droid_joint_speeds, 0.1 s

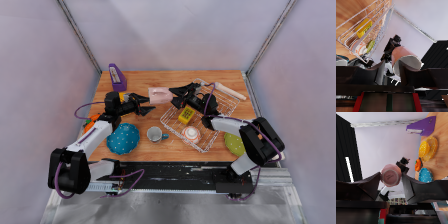R joints 31 93 44 57 -23 97, 337 14 267, 57 81 12, 2 14 -99, 68. L joints -9 70 38 12 48 -101, 300 110 238, 52 -82 -23, 49 7 87, 43. Camera -113 11 855, 51 3 -86, 2 -100 -2

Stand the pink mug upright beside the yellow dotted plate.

[0.00, 0.00, 0.00, 0.00, 0.00, 0.00, 0.70, 0.00, 0.01, 0.01, 0.00, 0.00, 0.00, 0.54]
